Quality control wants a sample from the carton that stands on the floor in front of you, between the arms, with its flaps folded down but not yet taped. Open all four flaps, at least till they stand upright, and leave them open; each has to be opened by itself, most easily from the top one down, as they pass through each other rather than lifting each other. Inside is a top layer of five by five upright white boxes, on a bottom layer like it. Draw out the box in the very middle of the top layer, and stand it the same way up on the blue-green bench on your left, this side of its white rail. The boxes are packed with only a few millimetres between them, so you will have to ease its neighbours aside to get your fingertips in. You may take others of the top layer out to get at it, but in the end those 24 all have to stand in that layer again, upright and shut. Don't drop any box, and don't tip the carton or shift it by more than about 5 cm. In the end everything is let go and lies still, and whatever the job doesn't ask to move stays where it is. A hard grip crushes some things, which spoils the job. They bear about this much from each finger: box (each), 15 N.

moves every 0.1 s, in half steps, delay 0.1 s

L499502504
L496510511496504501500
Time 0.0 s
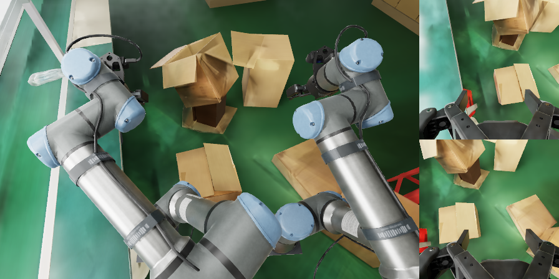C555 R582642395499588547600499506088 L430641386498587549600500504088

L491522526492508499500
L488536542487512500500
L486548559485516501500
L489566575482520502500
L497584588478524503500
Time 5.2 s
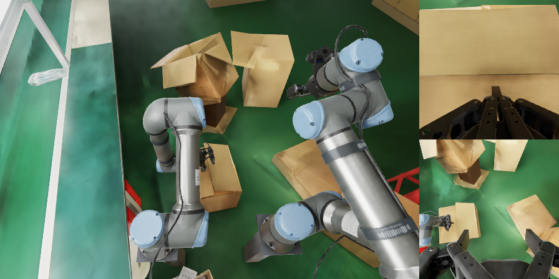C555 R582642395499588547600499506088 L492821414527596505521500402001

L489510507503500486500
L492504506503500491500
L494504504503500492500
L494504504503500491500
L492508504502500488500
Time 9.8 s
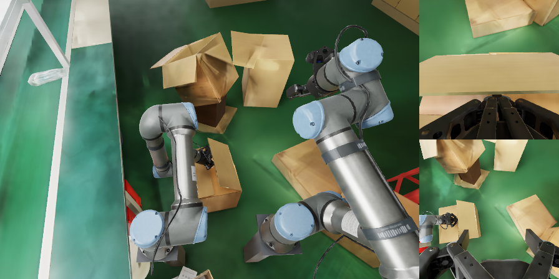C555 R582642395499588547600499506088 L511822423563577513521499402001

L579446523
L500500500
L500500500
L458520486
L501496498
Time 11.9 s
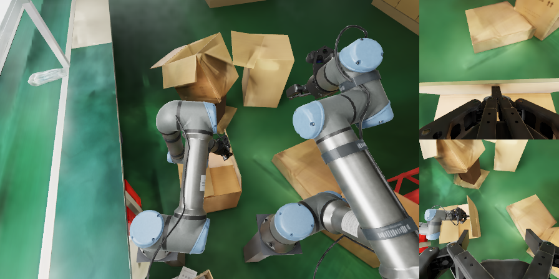C555 R582642395499588547600499506088 L536804429563577513521499402001

L532496507
L532498507
L532498507
L528500505
L528502505
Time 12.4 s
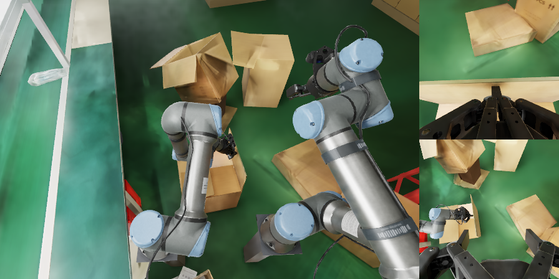C555 R582642395499588547600499506088 L543803431563577513521500402001

L526504505
L528506505
L524506504
L522506503
L518504502
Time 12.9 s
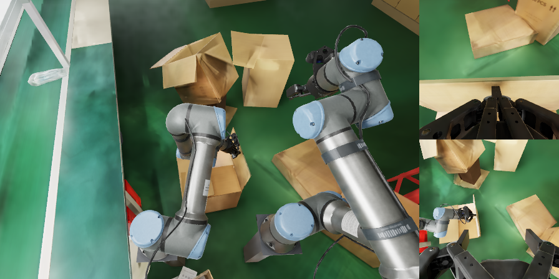C555 R582642395499588547600499506088 L549803432563576513521500402001

L518504502
L516504501
L514504503
L512504502
L508502501
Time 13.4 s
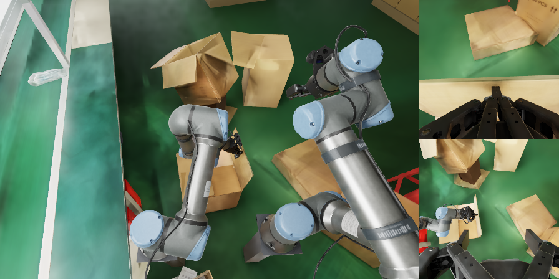C555 R582642395499588547600499506088 L552804433563576513521500402001

L516486501
L524472504
L521474505
L509486505
hold
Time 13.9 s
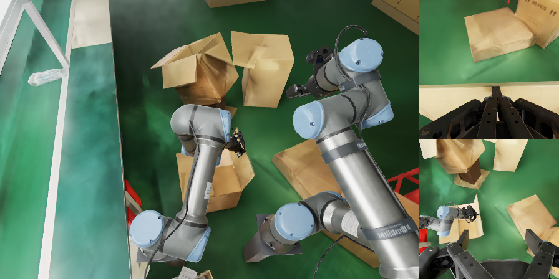C555 R582642395499588547600499506088 L556801433563577513521499402001

hold
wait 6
L496508501499498504500
L485526506496498511500
L469552511495496521500
L449578514493496533500
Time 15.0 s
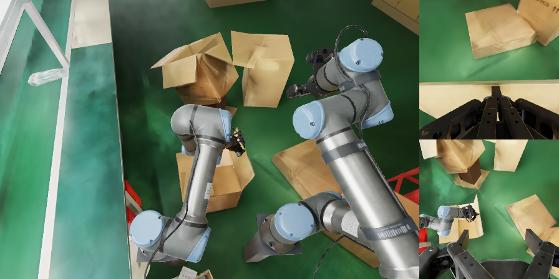C555 R582642395499588547600499506088 L554803435559579513522499403001

L430594512490496543500
L415602509487496551500
L401600504487498557500
L392594501486500559500
L387578497486504561500
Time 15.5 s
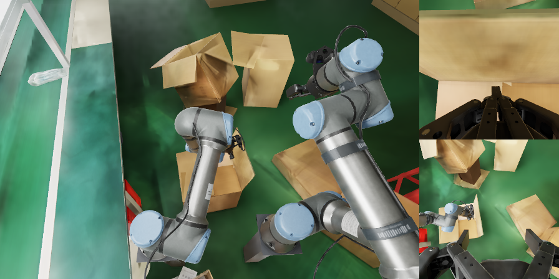C555 R582642395499588547600499506088 L536823437525597507525500403001

L387564495486506559500
L394546494487508557500
L405532495487508551500
L420518494490508543500
L440510496492508531500
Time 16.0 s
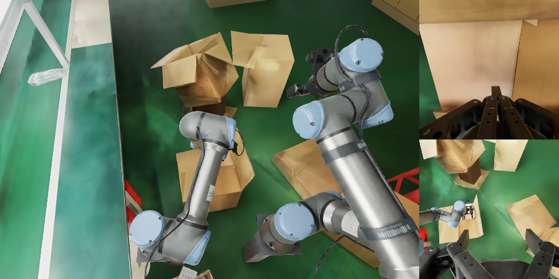C555 R582642395499588547600499506088 L512835437481598497520501402001

L463506496495506520500
L484506497497502508500
L495506496
L499504497
L499504497
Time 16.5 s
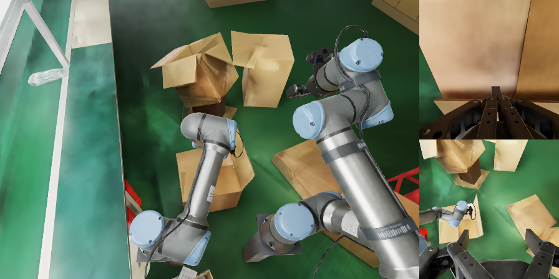C555 R582642395499588547600499506088 L505835437470595495517500401001

L499504496
L499504496
L499504497
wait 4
L492508499499500504500
L484518497498500506500
L480520495497500508500
L482522496499500510500
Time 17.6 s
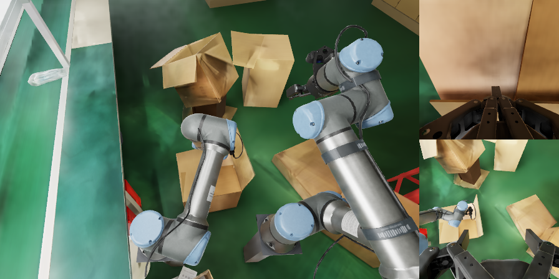C555 R582642395499588547600499506088 L504838437468594494517500401001

L482522496497500514500
L489518496499500510500
L487510495499500510500
L485506495498500512500
L479494495495500521500
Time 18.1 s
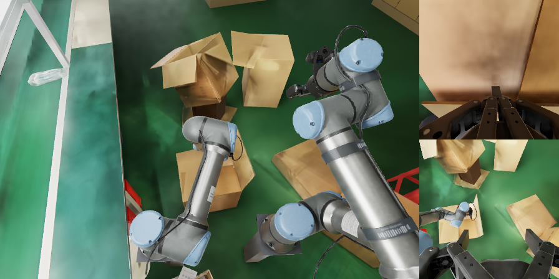C555 R582642395499588547600499506088 L500841436460591493517500402001

L480480495496500524500
L480460497495500528500
L476450496495500528500
L469432498495500526500
L463426498499500523500
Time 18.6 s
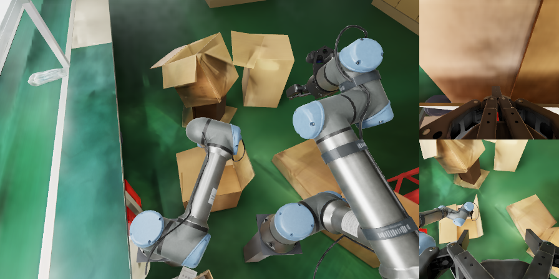C555 R582642395499588547600499506088 L495835434443581489517499402001

L453416495500500513500
L447414495
L437414491
L431418491
L425426489
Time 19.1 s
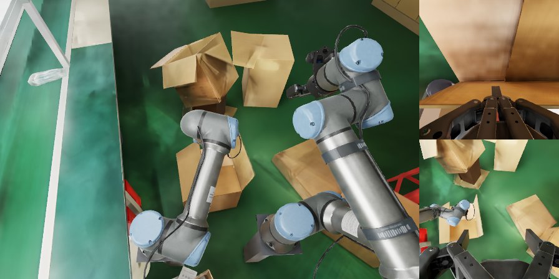C555 R582642395499588547600499506088 L483817432437577489518500402001

L425432489
L442454491500500500514
L460470495500500500505
L472482497
L472480497500502500492
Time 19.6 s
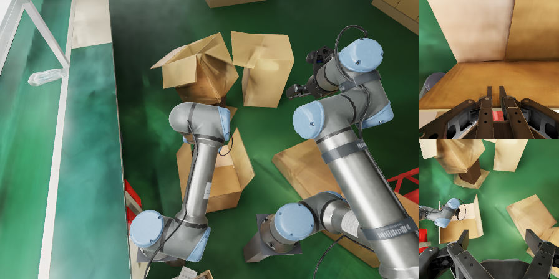C555 R582642395499588547600499506088 L470806430437577488518499402010

L470480496
L470480496
L470484496
L470484496
L470486496
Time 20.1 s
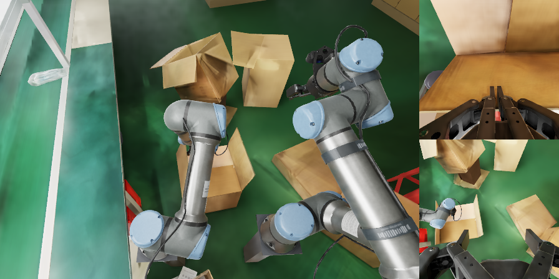C555 R582642395499588547600499506088 L463803429437577489517499401006

L470486496
L470486496
L468486495
L479490499
L479492499
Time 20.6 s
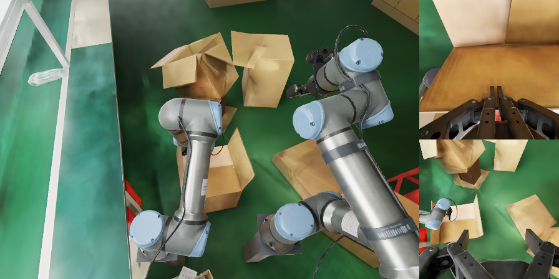C555 R582642395499588547600499506088 L456800427437577489517499401006

L478492497
L468490493
L468490495
L466492495
L468492495
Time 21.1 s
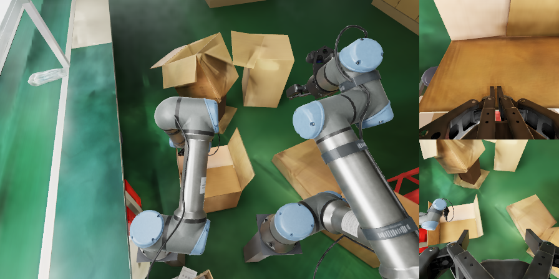C555 R582642395499588547600499506088 L451799426437577489517499401006

L478492497
L480494497502500501514
L473496497502500501505
L466498495
L466498495499500502492
